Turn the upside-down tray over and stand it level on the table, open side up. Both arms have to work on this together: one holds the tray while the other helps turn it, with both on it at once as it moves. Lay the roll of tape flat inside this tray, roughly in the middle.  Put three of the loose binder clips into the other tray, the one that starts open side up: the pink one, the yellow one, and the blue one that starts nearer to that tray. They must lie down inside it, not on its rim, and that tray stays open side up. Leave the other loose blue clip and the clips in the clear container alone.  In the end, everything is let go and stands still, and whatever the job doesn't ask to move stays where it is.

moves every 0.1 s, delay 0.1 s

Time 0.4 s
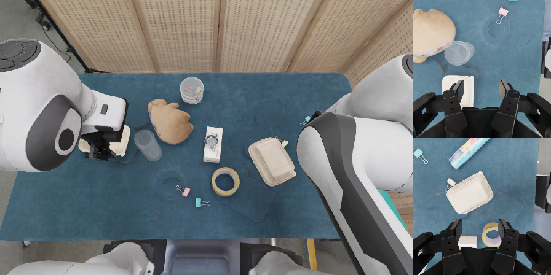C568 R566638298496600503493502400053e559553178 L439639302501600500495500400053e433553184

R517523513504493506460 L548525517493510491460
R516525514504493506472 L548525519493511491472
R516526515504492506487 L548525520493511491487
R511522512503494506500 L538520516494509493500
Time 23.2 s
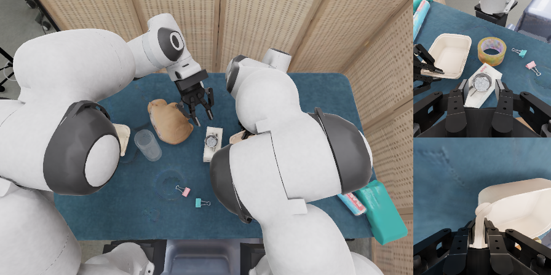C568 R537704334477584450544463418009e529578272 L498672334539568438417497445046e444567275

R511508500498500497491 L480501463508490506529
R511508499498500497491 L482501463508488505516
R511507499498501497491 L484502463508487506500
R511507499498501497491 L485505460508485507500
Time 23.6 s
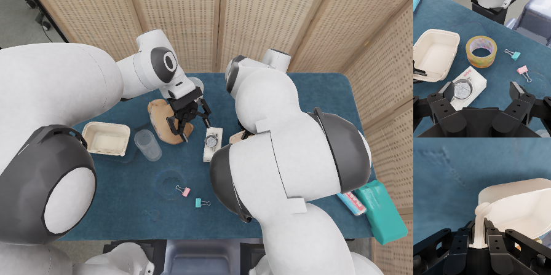C568 R537704334477584450544463418009e529578272 L494673322538573444420496440081e443558263

R512506499498501497491 L488503468506487506500
R512506499498501497525 L488506466507487506500
R511505500499500498525 L489509466507486506500
R509504500499500498525 L488513463508484507500
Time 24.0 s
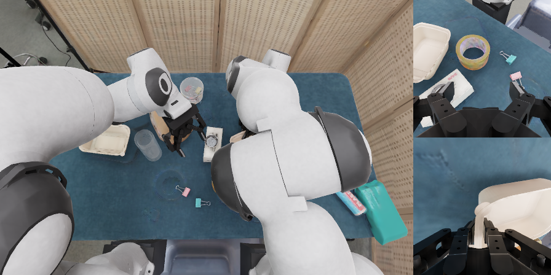C568 R538705334478583449543462418014e529579273 L490677310540578451427495432080e442551251

R505503501500500499515 L490509471506487506500
L489511470507487507500
R496497502 L490512470507486507500
R495495501 L490516467508484507500
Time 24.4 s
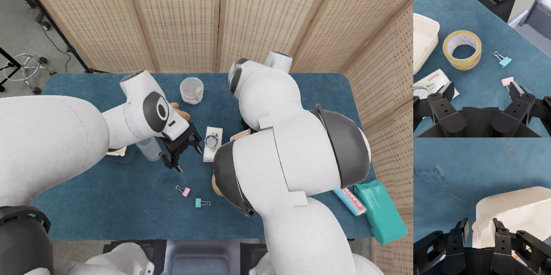C568 R541707334479583449542460419034e530580274 L488682300540582458434494425080e442548242

R497496500 L491512473507487506500
R499493501 L489513472507487506500
R501490502 L489514473508487507500
R501487503 L489518471508486507500
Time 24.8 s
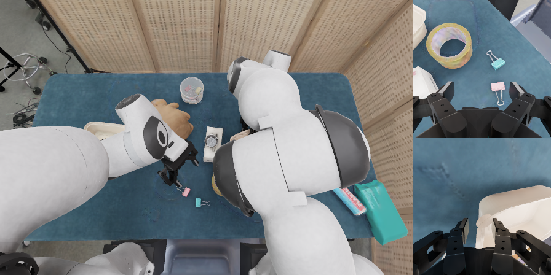C568 R540706335479583449543461419034e530580274 L486688290539585465442494419080e442546234

R504476508 L490525471507487507500
R507466513 L490531474507488506500
R506467510 L492524485506491505500
R507460508501501501500 L494527495505495503500
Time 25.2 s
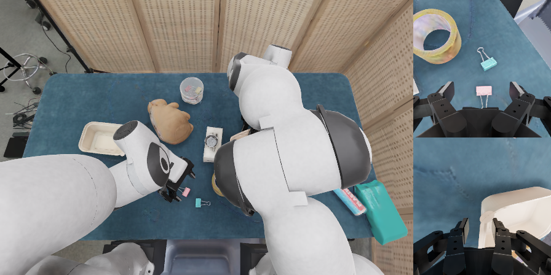C568 R541703338481584450543461418034e531580274 L484696280537589474452494413080e443546231

R508459504503501500500 L497529503503497502500
R506462500503501500500e514473483 L499529508502498501500
R504463495505501500500e513468477 L500527508
R501467490505502500500 L502521510
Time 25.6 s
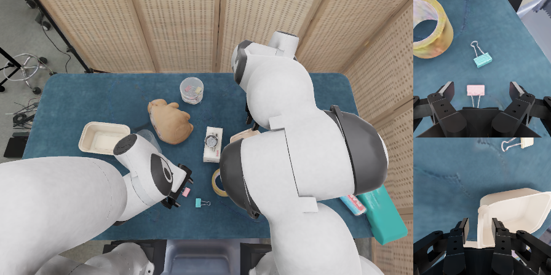C568 R544693342483586453542463417034e533576272 L482702277536590477454496411080e445547235

R501472486506502500500 L503516511
R500477484505501500500 L503512512
R500482483505501500500 L503509511503498500500
R499486484504501500500 L503507511503498500500
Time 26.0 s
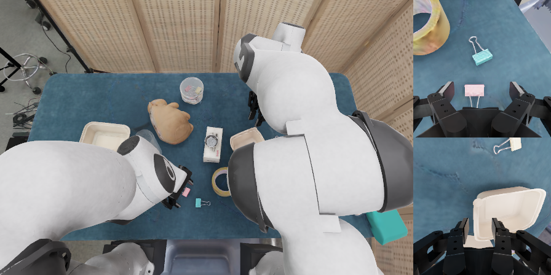C568 R545686342484589457541467415034e535570267 L482706277536590476454495411080e446548241

R500488485504501500500 L502506510503499500500
R501488485503501500500 L502505510
R501488486503501500500 L502504510
R501488486503501500500 L502504510
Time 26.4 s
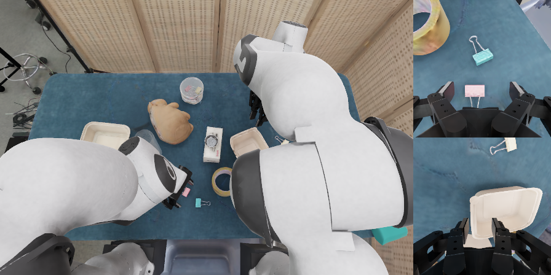C568 R545683341486591461541469414034e536566264 L482707277537590476454495412080e447549242

R500490487 L502504510
R499493487 L501504509
R499495488 L501503506
R499497489 L501502503
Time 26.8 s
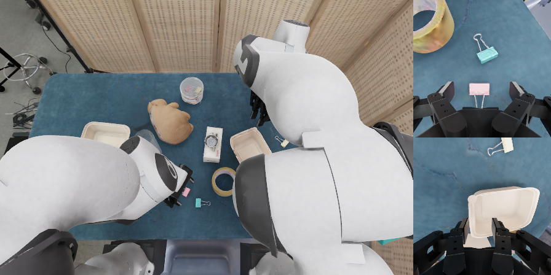C568 R546681341486592462540470413034e536564261 L483707279537590478454497411080e447549243

R499497489
R499497490
R499496491
R499496493
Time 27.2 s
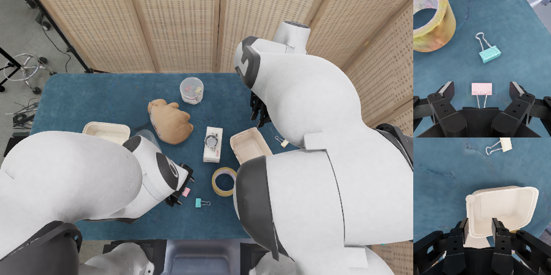C568 R546681339486592462540471413034e537563260 L483708280537590478455497411080e448550245

R499497496
hold
hold
R501501502
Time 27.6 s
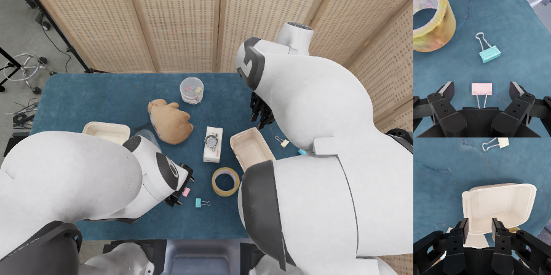C568 R545680337485592463540472413034e538562258 L483708280537590478455497411080e448550245

R501502502
R501502502
R501502502
R501502502
R501502502
R501502502
R501502502
R501502502
R500502502
R500502502
R501502502
R500502502 L499500499
R500501502 L499500498
R500500502
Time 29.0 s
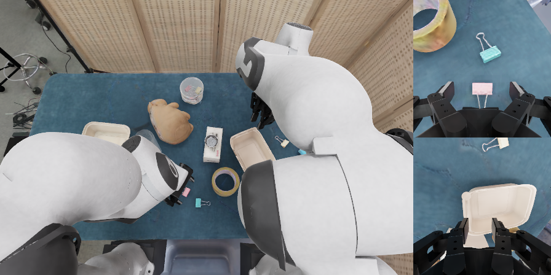C568 R546680338485592463540471413034e538562259 L483708280537591478455497411080e447549244

hold
hold
hold
hold
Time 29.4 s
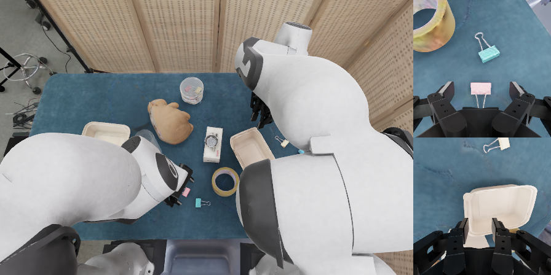C568 R546681338486592463540471413034e537562259 L483708279536591478455497411080e447549244

hold
R498499497501500501515 L500500501500500500460
R496499494501499501515 L500500501500500500460
R494498492502498501514 L500500501500500500460
R493498489503498500500 L500500500500500500460
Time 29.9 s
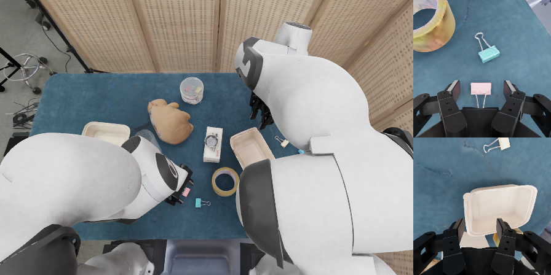C568 R545681338486592463540471413049e537562259 L483708279536591478455497411056e447549244

R490497485504497500500 L500500500500500500460
R489495480504496500500 L500500500500500500462
R486492474505496501500 L500500500499500500472
R484489470506495502500 L500501499499500500472
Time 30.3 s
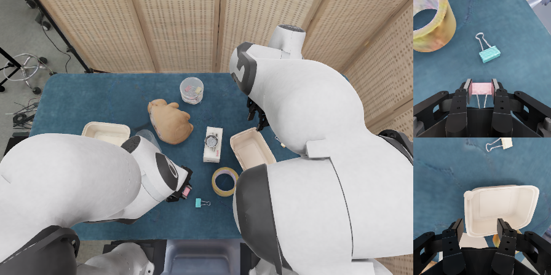C568 R543682337489593464543472414049e536561257 L483708280537591479455497411028e447549244

R482488467507495502500 L500501499499500500472
R481488465507495503500
R480488463508495503500 L500496499
R479489462508495503500 L500491499
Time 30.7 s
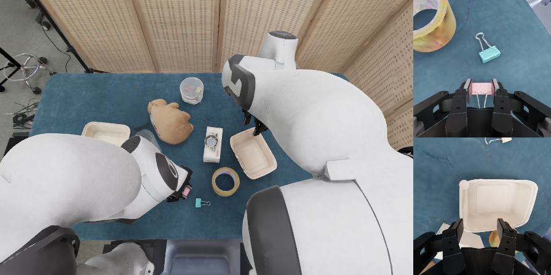C568 R540680332493595469547476415049e539556250 L483708280537591479455497411028e447549243

R479489461508495503500 L498476501499501500490
R478490460507494503500 L495462502499502501490
R483492468505496504500 L494465502
R484493471505496505500 L488459504501504501490
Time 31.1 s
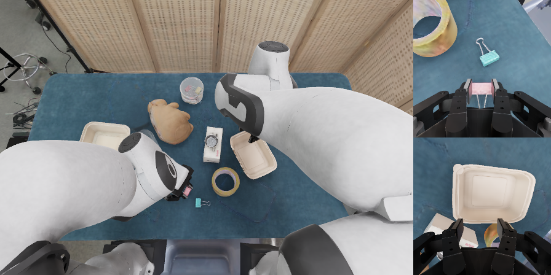C568 R535679324497597475552480417049e545551242 L484703280537590477453496412028e446548239

R486494474505497504500 L483457504501507501490
R486495474505496503500 L479455505500509502490
R483496473505496503500 L477452507500510502490
R481496472505496504500 L476451509500510502490
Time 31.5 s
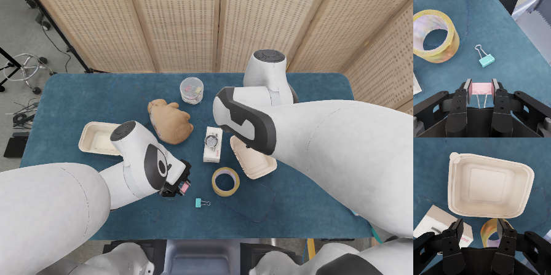C568 R532678320498598478555483418049e551548237 L482692281535590474446497416028e441545225

R480497473506496504500 L477450510500511502490
R484497477504497504500 L482462509500508502490
R484496476504497504500 L481463510500508502490
R484496476504496503500 L480462510500509503490
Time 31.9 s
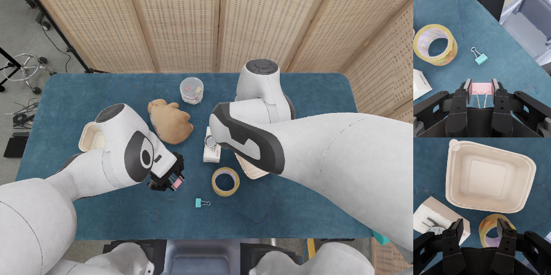C568 R529678316499598482558486420049e555547233 L477679283533590471437498422028e438545212

R483497475505496503500 L477457512500511503490
R485497478504497504500 L480465511500509503490
R483498477504497504500 L478464513501510502490
R483499477505496504500 L474464513501512502490
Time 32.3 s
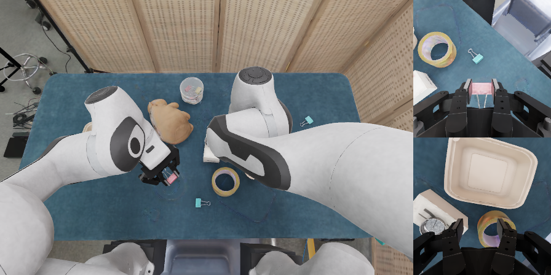C568 R526678312500599485561488421049e558546231 L474668285530590468431498428028e436546206

R482500476505496503500 L471462514500513502490
R480501474505495503500 L463466520500514502490
R479501473505495503500 L457472524500515503490
R480500475505495503500 L456480525500514503490
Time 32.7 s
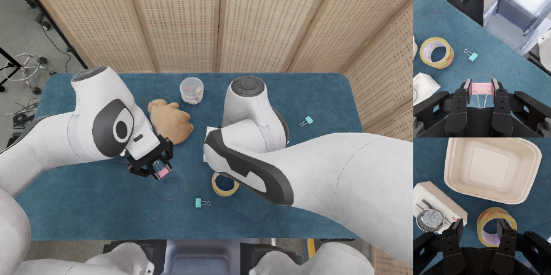C568 R522679309501599489564491423049e560546229 L468658288526590465422498437028e436546204

R482501476505496504500 L453489527499514503490
R483501477504496504500 L452497529499514502490
R484502478504496504500 L449502532498515502490
R488500481503497503500 L459505526497511502490
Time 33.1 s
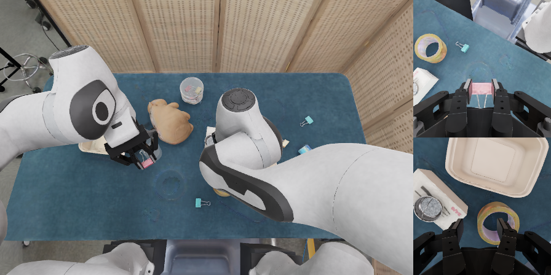C568 R518681305502600493567494426049e561546228 L457653293521591465415500448028e435546206

R488501482503498503500 L458505527496511503490
R489502482503498503500 L456505528496512503490
R488503482503497503500 L450504530497514503490
R490502483502498503500 L458503526497511503490
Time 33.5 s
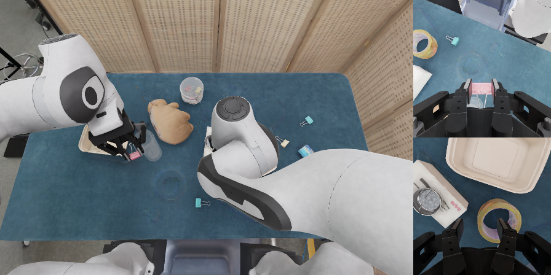C568 R516682303502600496568495427049e561546227 L447653299517591463410500457028e435545213

R490503483502498503500 L456505526497511503490
R490504483503498503500 L454507527497512503490
R489505483503497503500 L451509529497514503490
R490508484502498502500 L450518529497515503490
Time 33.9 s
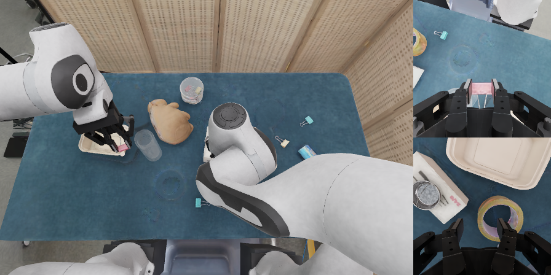C568 R514684301502600498570497428049e561546227 L438654305513591462406500467028e434545221

R492510486502498502500 L451527528497515503490
R494510489 L456532525497515503490
R496512491 L460540524497514504490
R497514492 L463545523498514504490
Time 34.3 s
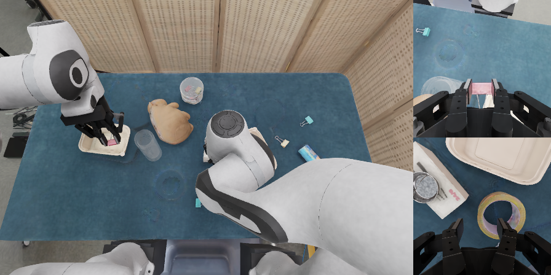C568 R512686299501600499571499430049e560546227 L427659311508591460402500480028e433545230

R497516493 L465548522498515503490
R497514493 L471538518498512503490
R497513494 L470538517498511503490
R496513494 L469539518499512503490
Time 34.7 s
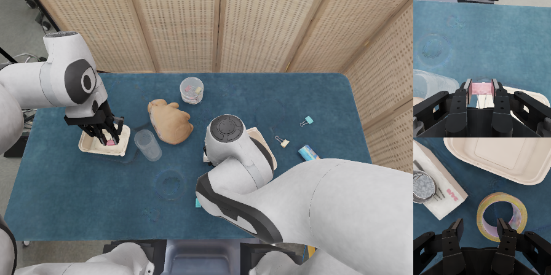C568 R512688299502600500572499430049e558546228 L422670314503591458400499492028e433547240

R496512494 L467541519500513503490
R496511493 L470535516499510503490
R497510494 L473534514499508503490
R497509494 L476530513499507503490
